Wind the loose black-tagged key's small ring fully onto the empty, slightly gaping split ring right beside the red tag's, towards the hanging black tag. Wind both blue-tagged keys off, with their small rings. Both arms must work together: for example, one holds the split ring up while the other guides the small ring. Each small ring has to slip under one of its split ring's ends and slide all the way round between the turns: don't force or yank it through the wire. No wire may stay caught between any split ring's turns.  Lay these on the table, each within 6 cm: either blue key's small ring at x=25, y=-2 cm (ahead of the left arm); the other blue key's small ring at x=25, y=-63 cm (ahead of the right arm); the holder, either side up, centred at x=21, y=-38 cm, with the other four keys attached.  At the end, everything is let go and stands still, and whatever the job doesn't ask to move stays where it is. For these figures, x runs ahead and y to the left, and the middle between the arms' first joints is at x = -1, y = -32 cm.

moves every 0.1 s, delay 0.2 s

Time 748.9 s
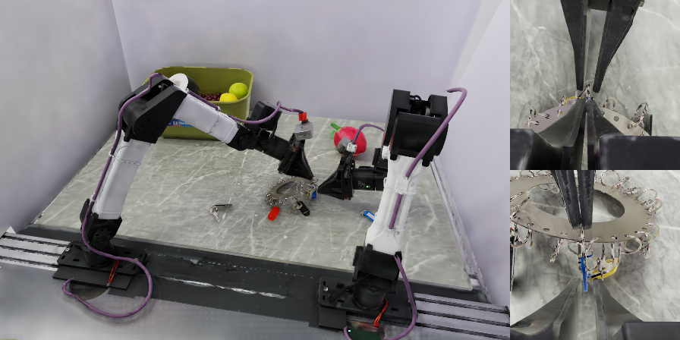C538 R540658439408521533534501594010 L537648440590538481480498402003

R499501498
R499501496
R498501496
R497501496
R495503497
R493504498
R493504499
R493504500
R495503502
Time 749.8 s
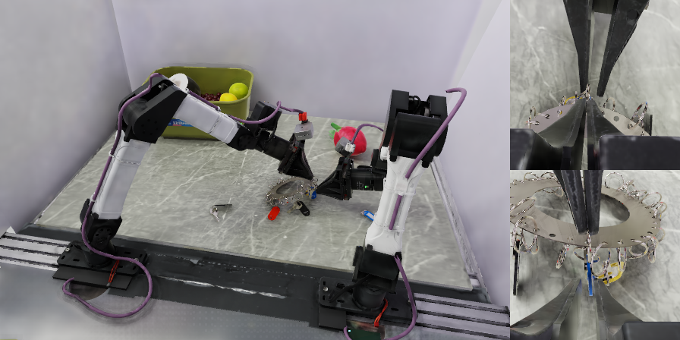C538 R539658439408521533534502594010 L537648440590538481480498402002

R495503502
R497502502
R499502501
R500503500
R500503500
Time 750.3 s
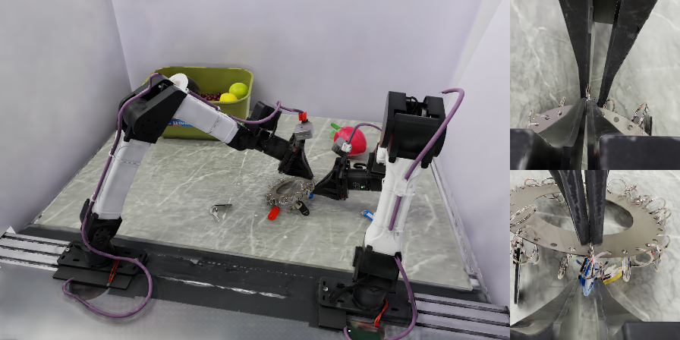C538 R537658439408521533534502594010 L537648440590538481480498402002

R500503500
R500503499
R500502499
R500502499
hold
